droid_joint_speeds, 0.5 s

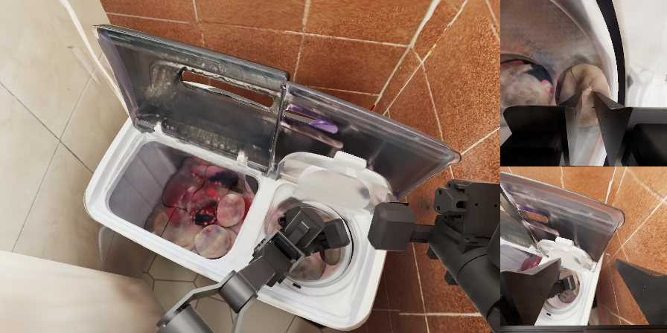R joints 0 69 74 -44 1 1, 352 -235 288, 77 -1 -63, -2 -100 0, 86. L joints -43 137 74 19 15 -63, 373 -172 -58, 35 -66 -67, 10 -68 73, 13. Camera 201 14 708, 43 2 -90, 4 -100 0

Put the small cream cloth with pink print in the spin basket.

[0.00, 0.00, 0.00, 0.00, 0.00, 0.00, 0.00, -0.03, 0.15, 0.14, -0.10, -0.10, -0.16, 1.00]
